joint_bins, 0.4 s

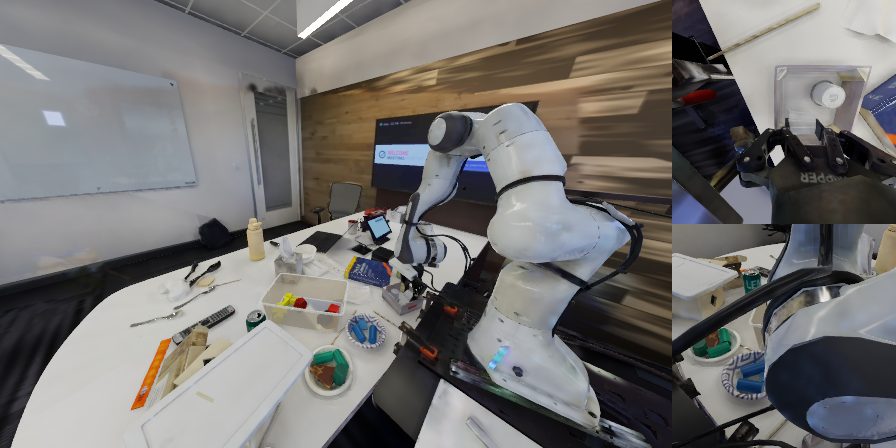R joints -35 40 1 -146 12 185 66, 307 -235 51, -3 1 -100, 91 -40 -3, 47. Camera 81 547 649, 63 -70 -34, -74 -68 3

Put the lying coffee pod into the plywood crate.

127 131 128 129 128 130 127 21
